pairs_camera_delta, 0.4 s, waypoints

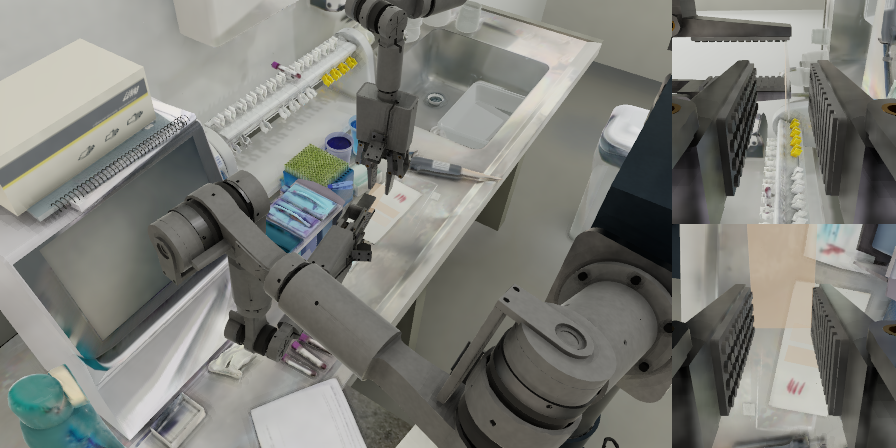R 85 -78 1085, 0 67 74, -90 -33 30, 25. L 56 -30 1056, 44 -66 61, 0 68 73, 22. Camera 961, 0 -68 -73

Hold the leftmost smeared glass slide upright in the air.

R: position x=+0 y=+0 z=+0 grip=-5 | L: position x=+0 y=+0 z=+0 rotation rx=+0.0 ry=+0.0 rz=+0.0 grip=-19
